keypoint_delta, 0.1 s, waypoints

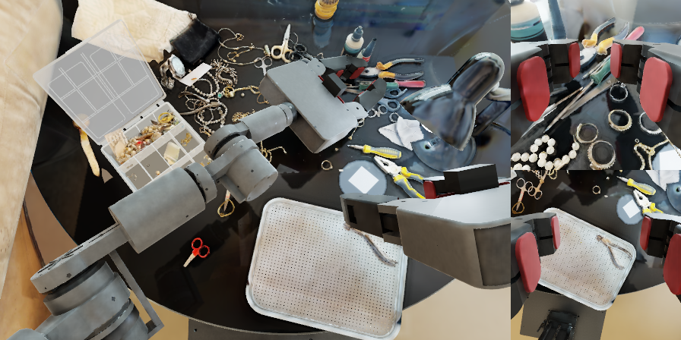R 218 507 115, -7 95 30, 98 1 19, 106. L 283 720 451, 72 44 54, 59 4 -81, 49. Camera 753, 3 95 30, 100 -3 0

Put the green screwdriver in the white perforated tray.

R500500499499500501500501501 L500509499485501519516503477
